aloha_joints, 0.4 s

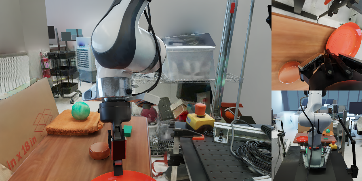R joints 0 32 5 -125 39 147 -45, 514 102 25, -10 39 -92, -24 88 40, 4. Camera 436 531 348, 8 -96 -28, -100 -8 0
[-0.001, 0.564, 0.083, -2.175, 0.674, 2.559, -0.787, 0.04]

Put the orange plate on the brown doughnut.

[0.019, 0.445, 0.055, -2.214, 0.636, 2.484, -0.733, 0.00]
